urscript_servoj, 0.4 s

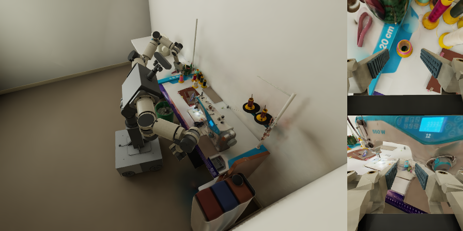R joints 45 49 76 116 -73 -86 -18, 560 -351 134, 79 51 -34, 54 -84 0, 36. L joints -81 53 47 -99 81 -66 94, 620 447 123, 28 20 -94, 57 -82 0, 61. Base. Head 40 44. Camera 187 -1079 1254, 15 63 -76, 97 -23 0
servoj([0.7911, 0.8542, 1.3266, 2.0159, -1.2705, -1.5046, -0.3167]) # right
rq_move(134) # right
servoj([-1.4116, 0.9231, 0.8240, -1.7223, 1.4115, -1.1489, 1.6471]) # left
rq_move(49) # left
set_base([0.000, 0.000, 0.0000])
set_head([0.6980, 0.7605])

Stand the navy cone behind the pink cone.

rq_move(135) # right
servoj([-1.3515, 1.0074, 0.8249, -1.6095, 1.5065, -1.1116, 1.6027]) # left
rq_move(48) # left
set_base([0.000, 0.000, 0.0042])
